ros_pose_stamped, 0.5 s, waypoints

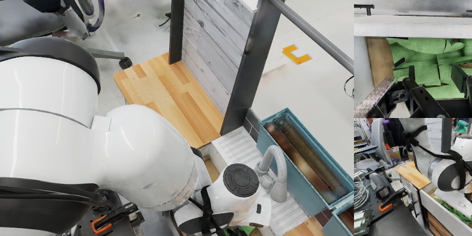R 569 -199 73, 4 1 -100, -12 99 0, 54. Camera 347 -367 985, 23 50 -84, 91 -42 0
pose: {position: {x: 0.5685, y: -0.1993, z: 0.0727}, orientation: {x: -0.058, y: 0.998, z: 0.004, w: 0.020}}
gripper: {position: 0.0542}

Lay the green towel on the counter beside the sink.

pose: {position: {x: 0.5763, y: -0.2019, z: 0.0467}, orientation: {x: -0.072, y: 0.997, z: 0.000, w: 0.035}}
gripper: {position: 0.0544}
